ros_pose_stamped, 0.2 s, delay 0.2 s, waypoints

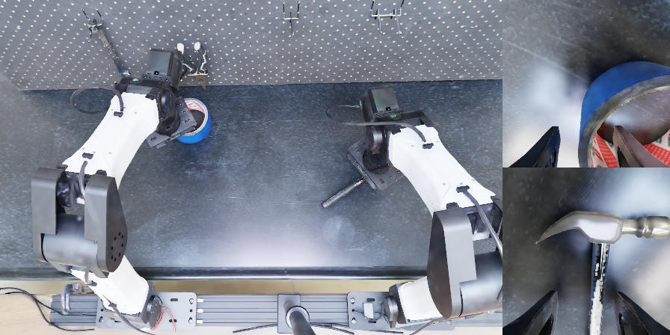R 278 -205 16, 0 0 -100, -83 -55 0, 42. L 371 206 34, 14 8 -99, 48 -88 -1, 41. Camera 55 -9 872, 26 5 -96, 0 -100 -6
right_pose: {position: {x: 0.2776, y: -0.2049, z: 0.0161}, orientation: {x: -0.881, y: 0.473, z: 0.001, w: 0.001}}
right_gripper: {position: 0.0420}
left_pose: {position: {x: 0.3707, y: 0.2063, z: 0.0339}, orientation: {x: -0.966, y: -0.244, z: -0.078, w: 0.024}}
left_gripper: {position: 0.0411}

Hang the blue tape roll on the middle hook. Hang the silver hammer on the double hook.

right_pose: {position: {x: 0.2729, y: -0.2056, z: 0.0100}, orientation: {x: -0.879, y: 0.477, z: 0.009, w: -0.007}}
left_pose: {position: {x: 0.3707, y: 0.2083, z: 0.0313}, orientation: {x: -0.966, y: -0.245, z: -0.078, w: 0.020}}
left_gripper: {position: 0.0421}
